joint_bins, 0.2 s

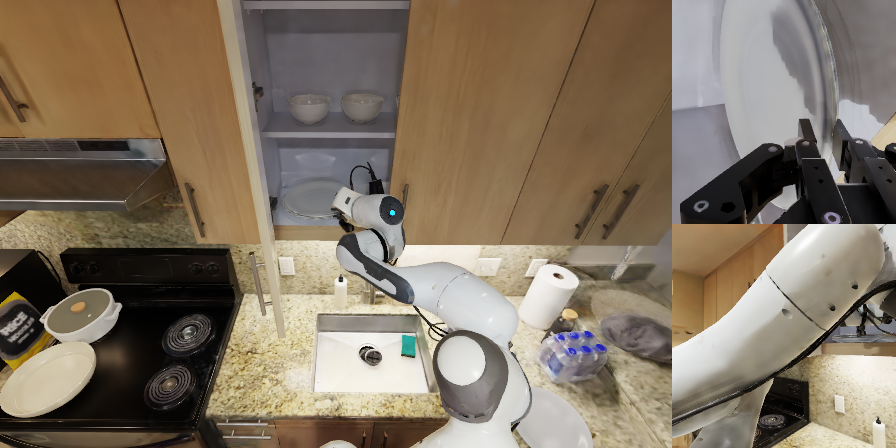R joints 114 -52 -90 -105 -52 160 -90, 753 146 700, 70 51 -50, -40 -31 -86, 17. Camera -124 4 1273, 81 13 -57, 16 -99 0

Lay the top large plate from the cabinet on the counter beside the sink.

128 129 127 128 128 130 129 52
